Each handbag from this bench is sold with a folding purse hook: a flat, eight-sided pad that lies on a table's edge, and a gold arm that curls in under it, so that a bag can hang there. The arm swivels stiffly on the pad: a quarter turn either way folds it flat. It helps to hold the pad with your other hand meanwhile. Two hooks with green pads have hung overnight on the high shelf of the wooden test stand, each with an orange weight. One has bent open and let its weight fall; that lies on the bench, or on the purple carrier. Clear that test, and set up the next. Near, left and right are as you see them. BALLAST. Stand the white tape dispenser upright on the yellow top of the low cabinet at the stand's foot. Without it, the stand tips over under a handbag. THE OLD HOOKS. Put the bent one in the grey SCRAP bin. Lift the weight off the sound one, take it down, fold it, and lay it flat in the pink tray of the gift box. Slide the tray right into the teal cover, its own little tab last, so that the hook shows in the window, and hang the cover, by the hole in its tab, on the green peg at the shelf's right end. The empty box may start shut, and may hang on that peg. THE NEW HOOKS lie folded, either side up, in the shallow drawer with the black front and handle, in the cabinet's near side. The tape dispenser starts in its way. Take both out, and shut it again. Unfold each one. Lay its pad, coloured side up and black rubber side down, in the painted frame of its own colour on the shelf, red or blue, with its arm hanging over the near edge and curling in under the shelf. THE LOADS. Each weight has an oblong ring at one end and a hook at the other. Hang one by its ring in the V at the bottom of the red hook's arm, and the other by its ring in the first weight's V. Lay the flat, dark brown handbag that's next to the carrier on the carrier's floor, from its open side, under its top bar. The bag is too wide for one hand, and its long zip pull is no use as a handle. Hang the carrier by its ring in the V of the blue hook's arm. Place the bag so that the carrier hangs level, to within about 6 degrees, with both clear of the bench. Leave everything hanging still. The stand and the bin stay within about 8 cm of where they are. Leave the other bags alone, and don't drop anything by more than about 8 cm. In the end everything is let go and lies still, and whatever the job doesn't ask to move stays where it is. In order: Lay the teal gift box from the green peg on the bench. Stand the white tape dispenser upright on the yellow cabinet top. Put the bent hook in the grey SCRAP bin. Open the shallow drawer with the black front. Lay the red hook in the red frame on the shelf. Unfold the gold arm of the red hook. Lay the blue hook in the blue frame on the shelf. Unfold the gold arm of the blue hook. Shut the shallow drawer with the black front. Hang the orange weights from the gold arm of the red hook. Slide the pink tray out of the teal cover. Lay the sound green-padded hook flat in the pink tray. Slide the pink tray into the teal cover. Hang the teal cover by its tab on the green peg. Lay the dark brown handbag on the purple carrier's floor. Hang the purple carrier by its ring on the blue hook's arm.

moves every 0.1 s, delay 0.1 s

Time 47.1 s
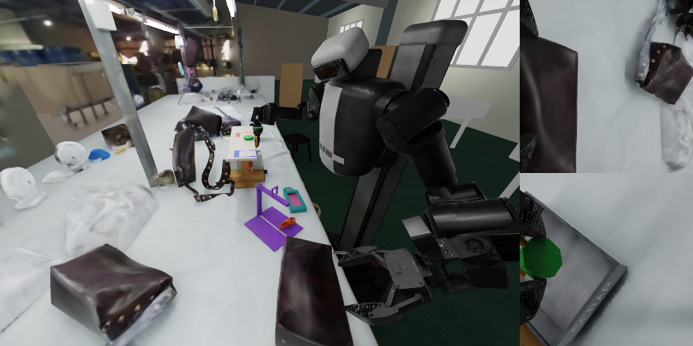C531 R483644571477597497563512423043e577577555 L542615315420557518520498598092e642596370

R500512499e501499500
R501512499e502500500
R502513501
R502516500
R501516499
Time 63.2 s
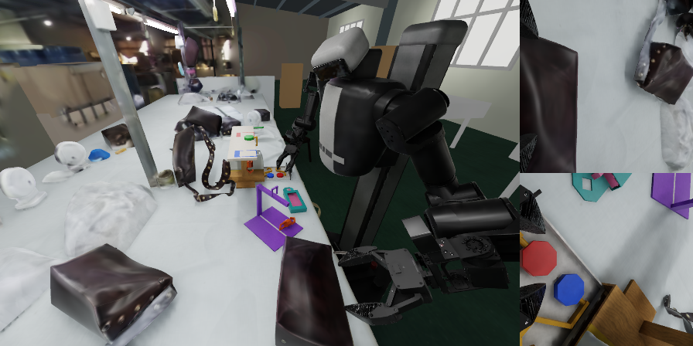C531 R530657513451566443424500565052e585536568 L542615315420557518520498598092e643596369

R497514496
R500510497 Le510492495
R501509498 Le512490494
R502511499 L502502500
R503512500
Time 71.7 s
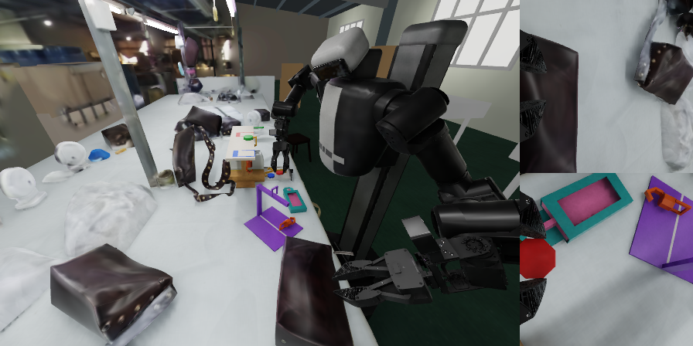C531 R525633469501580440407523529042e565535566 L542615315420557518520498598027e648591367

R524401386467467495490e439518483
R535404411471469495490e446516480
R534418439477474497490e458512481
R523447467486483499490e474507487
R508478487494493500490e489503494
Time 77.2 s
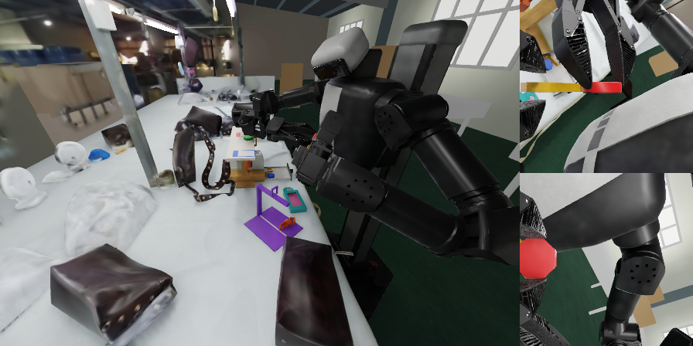C531 R548562412590506456457533416042e512558521 L539577407516537592588537470027e607575317

L501502503
L500501502500500500483
L500501501500500500483
L500500500500499500487
L500500500500499500495
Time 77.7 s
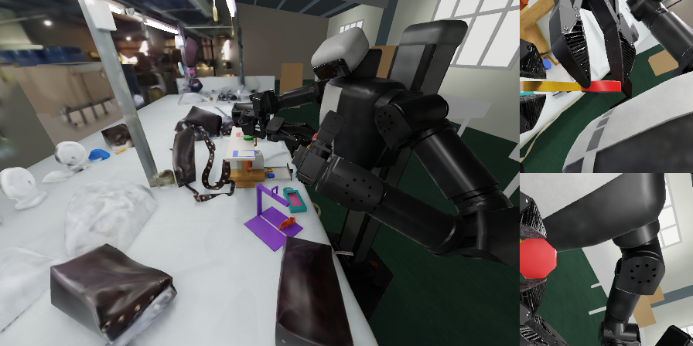C531 R548562412590506456457533416042e512558522 L540577407516537592588537470011e607575317

hold
hold
hold
R500500500502503507490 L503502499498497493500
R500500500503506513490 L507503498497494486500
R500499501503507517490 L511502497497494484500
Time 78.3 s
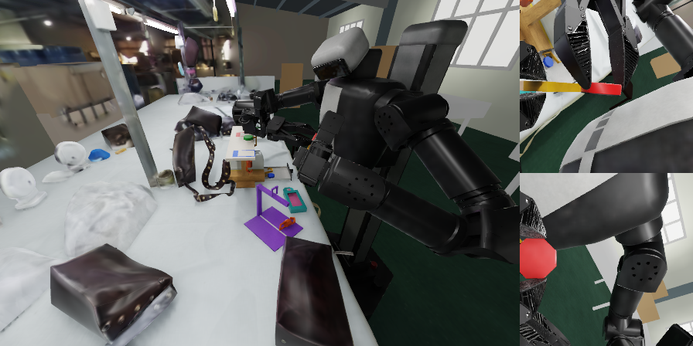C531 R548562412587514453451531419042e512555523 L540577407515537592593527474011e609573316

R501499501503506518490 L512502497497494484500
R500500501503506518490 L512501497497494484500
R500500501503506518490 L512501497496493484500
R500500501503507518490 L512500498496493483500
R500499501503507518490 L512499498497494484500
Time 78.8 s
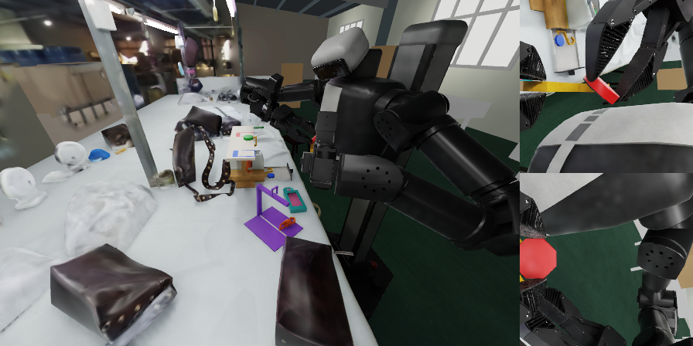C531 R548563412572541445434518427042e512545529 L546578406515537592599496486011e614568314

R500499501502504511490 L507499499498497491500
R500499501502503510490 L507499499498497491500
R499500500502505512490 L508499499497495488500
R500499501502504511490 L507498499498496491500
R500499501502503510490 L507498499498497491500
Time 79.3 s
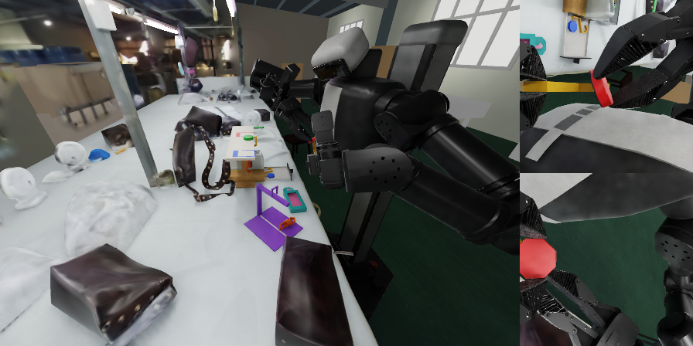C531 R548563412557557441426505433042e512537531 L550577405515537592597476494011e616565313

R499500501502504511490 L507499499498496489500
R499500500502504511490 L507499499498496490500
R499499500501502507490 L504499500498498494500
R499499501500501503490 L502500500e499494497
hold
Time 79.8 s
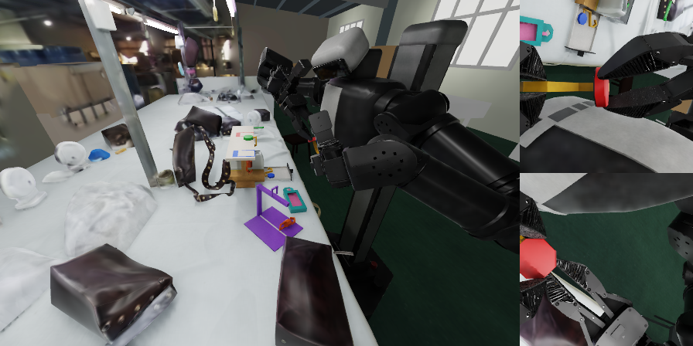C531 R548563412548564440423498436042e512533530 L552577405515537592594465499011e616563312

hold
hold
L501501499500500500514
L501501499500500500514
L500500500500500500511
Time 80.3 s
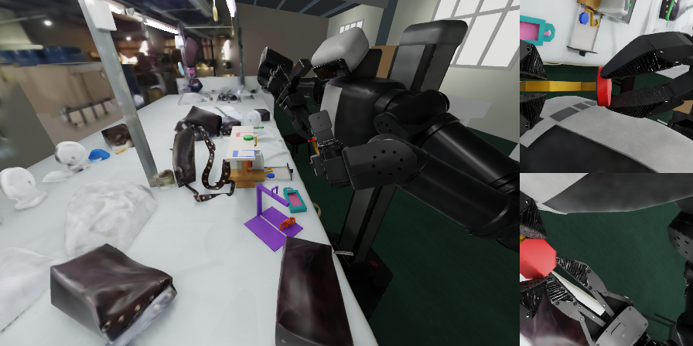C531 R548563412547564440423497437042e512533531 L552577405515537592594465499020e616562312

hold
hold
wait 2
L500499498
L499498497
L498498495
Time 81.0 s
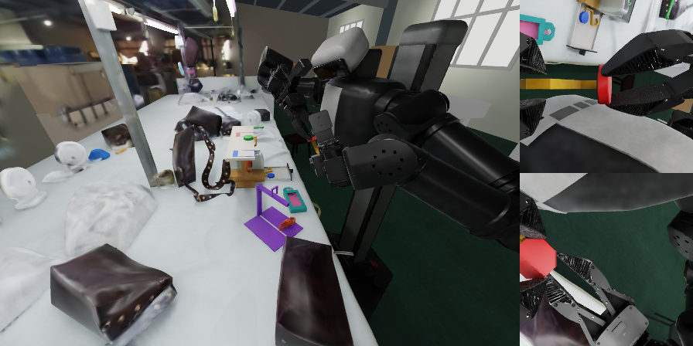C531 R547563412547564440423497437042e512532531 L552577405515537592594465498024e616562312

L498498495
L498499495
L499499496
L499499496
L498499496
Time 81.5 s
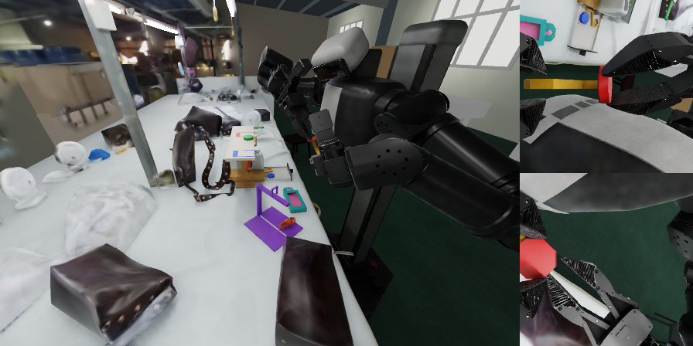C531 R547563412547564440423497437042e512532531 L552576403516537592594465498024e616562312

L498499497
L498499497
L499499496
L499499496
L499499497
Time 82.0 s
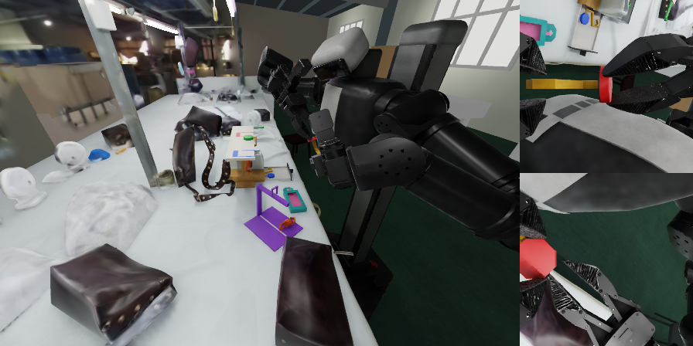C531 R547563412547564440423497437042e512532531 L552575402515537592594465498024e616562312

L498499497
L498499496
L498499496
L499500497
hold
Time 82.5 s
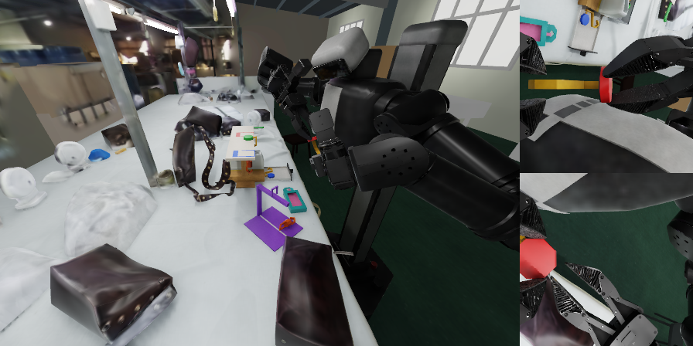C531 R547563412547564440423497437042e512532531 L551575400515537592594465498024e616562312

hold
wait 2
R499502500501501500490e500497499
R494507502504505500490e502491502
R485513507507510499490e505484506
R476518512509516499490e510478512
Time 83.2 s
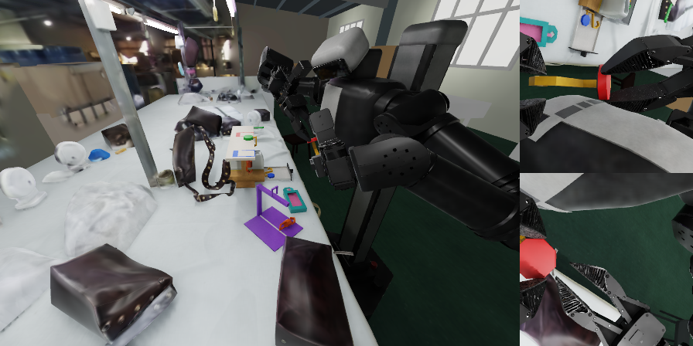C531 R545566413544567440419501442042e514528532 L551575400515537592594465499024e617562312

R468522519512521499490e514473515
R462524527514525500490e518470517
R457523535514528500490e522470519
R457520543514529500490e526472521
R459515549514530500490e529476521
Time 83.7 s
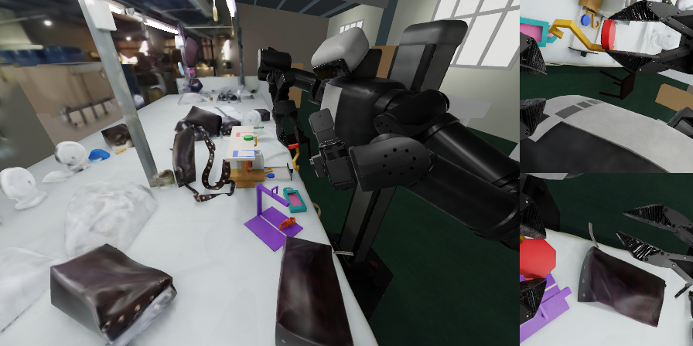C531 R527577427518581443402511485042e522517541 L551575400515537592594465499024e617562312

R465510551513530499490e530481521
R472506551510528499490e530486521
R480503548508524499490e529492520
R487500541507520498490e525496516
R493499532505516497490e519498512
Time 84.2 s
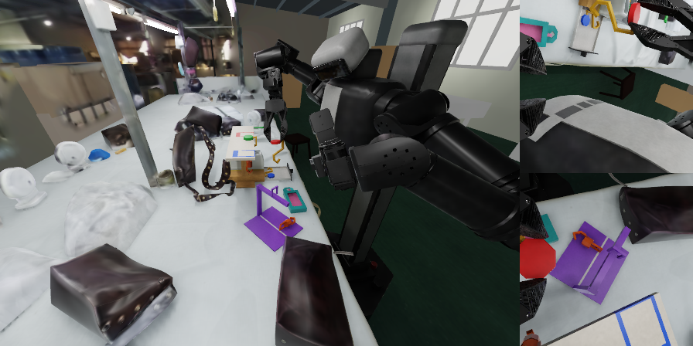C531 R515581451497590457406512532042e535510550 L551575400515537592594465499024e617562312

R495498523503512498490e515500509
R497498514502507499490e510501506
R498499506e504500503
hold
hold
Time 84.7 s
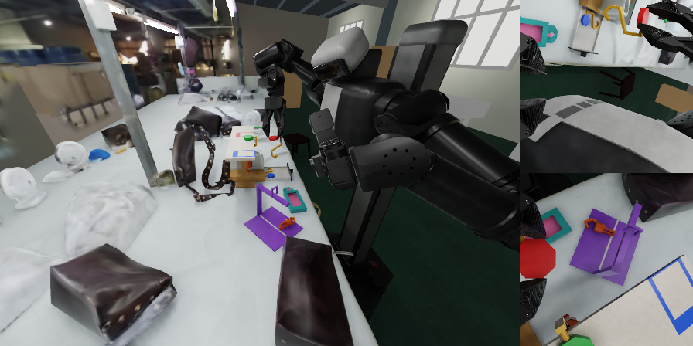C531 R514581458494592460410512542042e540509553 L551575400515537592594465499024e617562312

hold
hold
R486499510502505502490e503499501
R460496535507517504490e509496503
R443493558511525506490e513493505
R453492554509522505490e512495504
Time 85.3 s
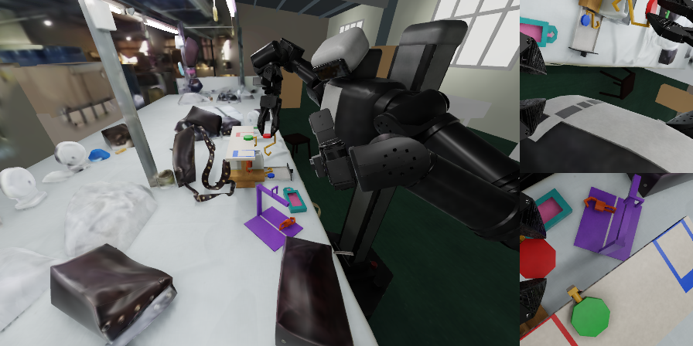C531 R498579473480594473422501562042e542508554 L551575400515537592594465499024e617562312

R479495527504510502490e507497502
R496499506
hold
hold
hold
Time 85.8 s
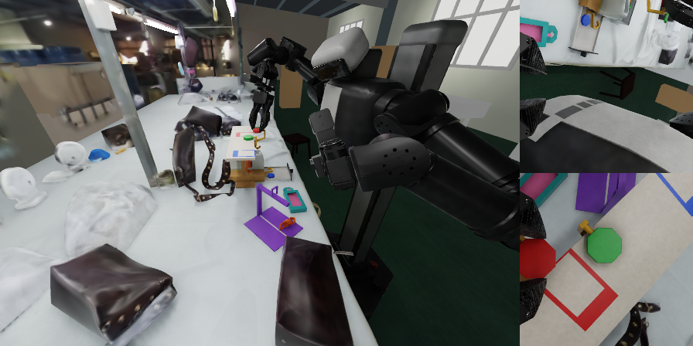C531 R495579477478595476425499566042e544507555 L551575400515537592594465499024e617562312

R493501499
R488501498
R485501498
R485502497
R485502497
R485502497
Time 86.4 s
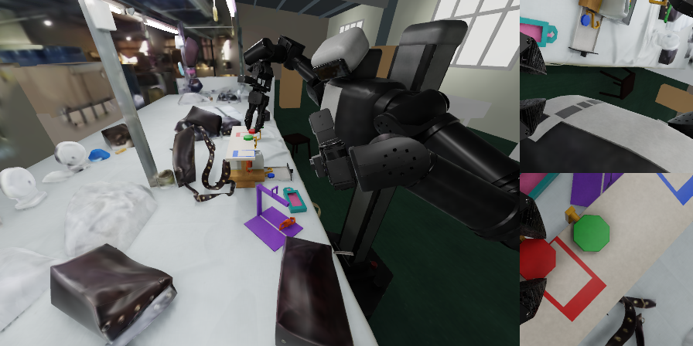C531 R488580476478595476425499566042e541505552 L551575400515537592594465499024e617562312

R488502498
R492502498
R494503498
R495503498
R497503499
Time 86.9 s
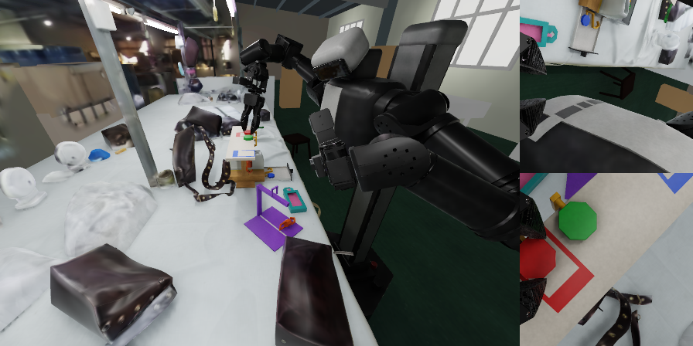C531 R484581475478595476425499566042e539504550 L551575400515537592594465499024e617562312

R498503499
R499504499
R499504499
R500503500
R500503501500500500514
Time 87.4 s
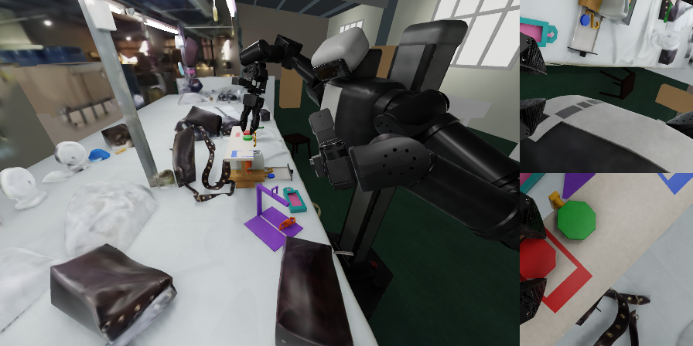C531 R484581474478594476425499566042e538505550 L551575400515537592594465499024e617562312

R500503501500500500509
R500503501500500500507
R501502500
Re502496499
Re502496499
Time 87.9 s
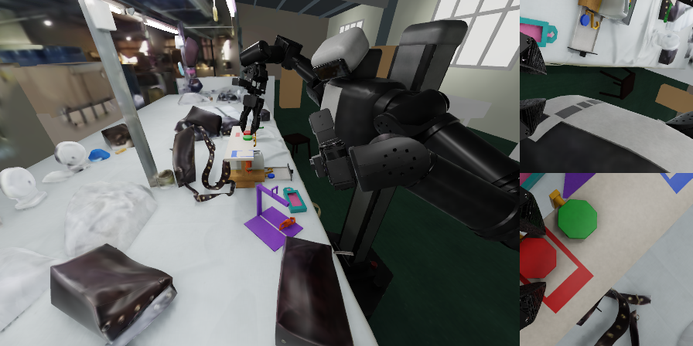C531 R484582475478594476425500566049e538505550 L551575400515537592594465499024e617562312

hold
R500493500
R500488500
R498487499
R504489500
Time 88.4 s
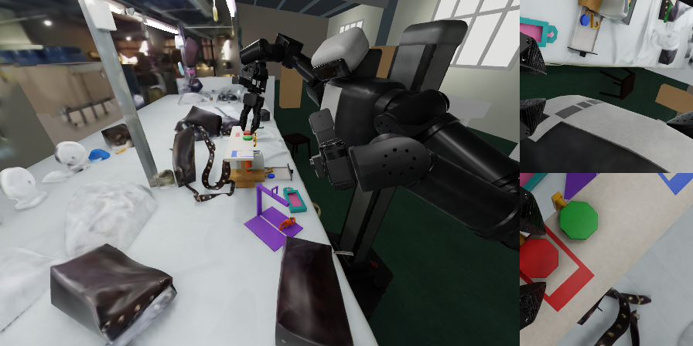C531 R484579475478595476425499566049e540503550 L551575400515537592594465499024e617562312

R509490501
R511491502
R512491502
R512491502
R512491502
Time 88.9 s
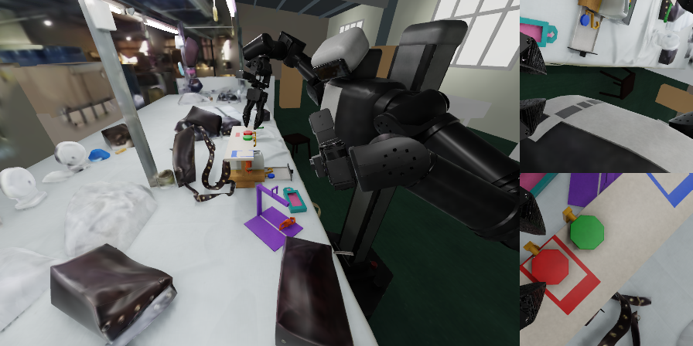C531 R489574476478594476425499566049e542502551 L551575400515537592594465499024e617562312

R510492502
R505495501e507494500
R501498501e505494499
R500500501
hold
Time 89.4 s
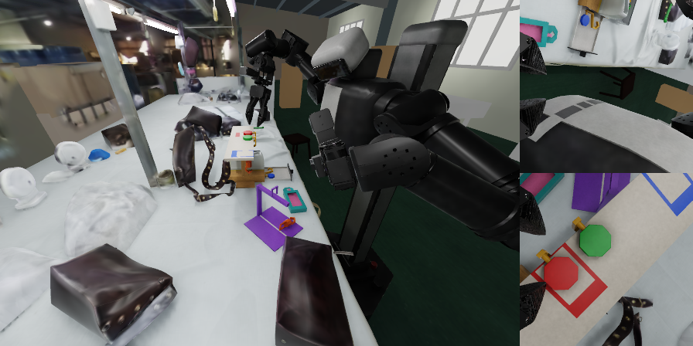C531 R492572476478594476425499566049e545501552 L551575400515537592594465499024e617562312

hold
hold
hold
hold
R499500499500500502500e502499500
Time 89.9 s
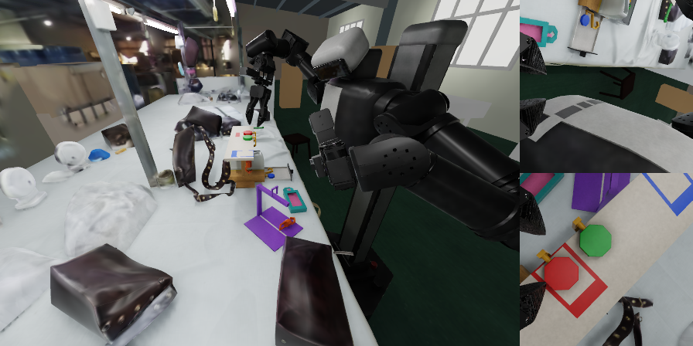C531 R492572476478594476425499566049e546501553 L551575400515537592594465499024e617562312

R498501498501502506500e507498502
R499502497503504511500e514498505
R503503497503505515500e520499508
R509503498503507517500e524501510
R515503501503509517500e525503511
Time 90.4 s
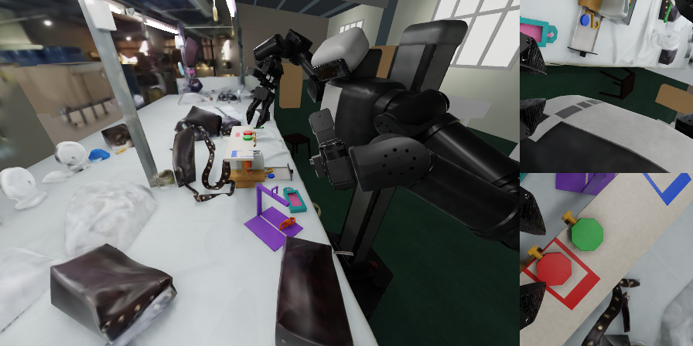C531 R491573475456588482433481572049e552500555 L551575400515537592594465499024e617562312

R520503503502510515500e524505510
R523503505502509512500e521506509
R521503506501507508500e516506507
R515503504501504505500e510505505
R506501501500502502500e504503502
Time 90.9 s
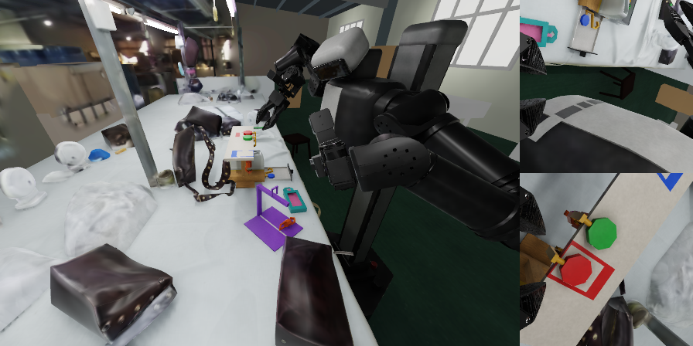C531 R499574478438578492450468580049e560502559 L551575400515537592594465499024e617562312

R503501499
hold
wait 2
R502504499499501498500e499499499
R509517496497503493500e496494496
R519533494495506485500e492487492
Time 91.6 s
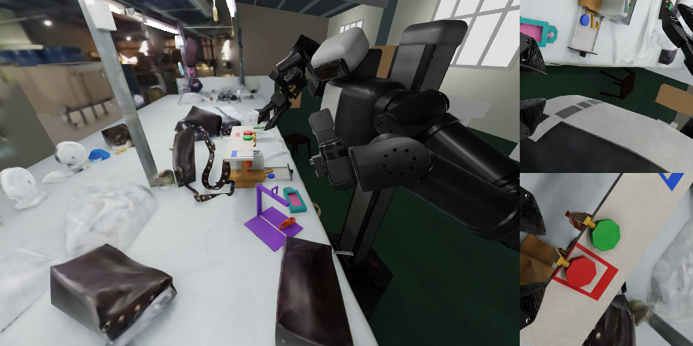C531 R502578476443582491451474583049e559500557 L551575400515537592594465499024e617562312

R528548493494509478500e486482487
R534556493492512474500e479478481
R538560495492515472500e474478477
R538561499494519472500e466480472
R536562504496521475500e459484468
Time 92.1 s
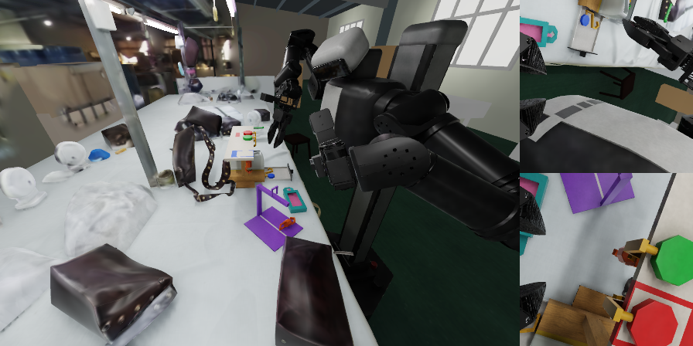C531 R516602472477596488466503594049e550493549 L551575400515537592594465499024e617562312

R534561511498521478500e457490466
R533558518501520481500e456496465
R527552524503518486500e457502466
R523546526504515490500e462507468
R520537527505512493500e467510473
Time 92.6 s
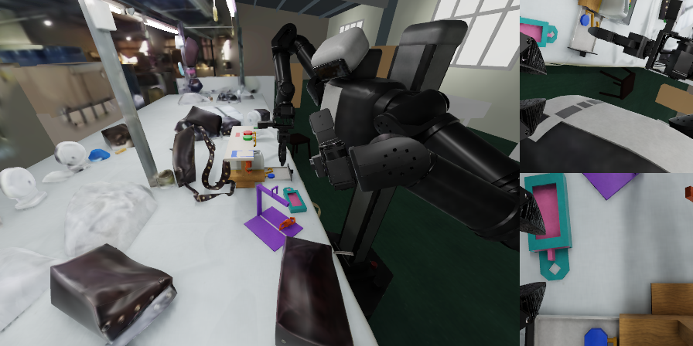C531 R528629479499600491502509600049e532490533 L551575400515537592594465499024e617562312

R516528523505508495500e475510479
R511517515504504497500e485507487
R505507507e493503494
R501502502
hold
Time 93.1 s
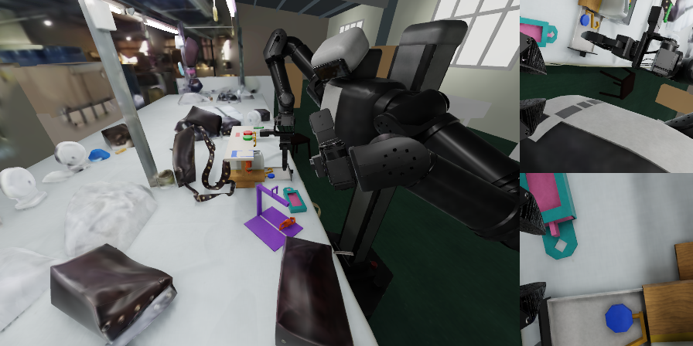C531 R532636486503600496510504599049e523493526 L551575400515537592594465499024e617562312

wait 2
R499502500500501501500e499502501
R495505499500502502500e497508504
R490510499500505503500e494515507
R484515499500507505500e491523510
R481518501500510507500e490530513
